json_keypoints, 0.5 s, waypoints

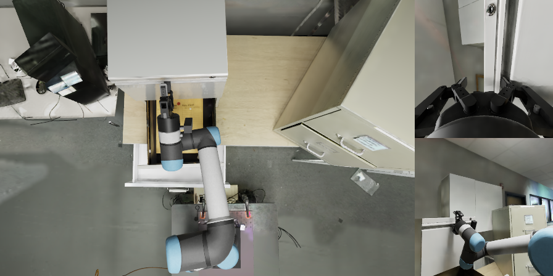R 699 220 672, 91 3 42, 42 1 -91, 85. Camera 473 91 1502, 6 0 -100, -1 -100 0
{"arm": {"points": [589.8, 216.8, 622.1, 676.7, 219.4, 720.0, 720.7, 220.5, 624.9]}}

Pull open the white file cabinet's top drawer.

{"arm": {"points": [580.7, 216.5, 625.3, 667.4, 219.1, 723.4, 711.6, 220.2, 628.3]}}
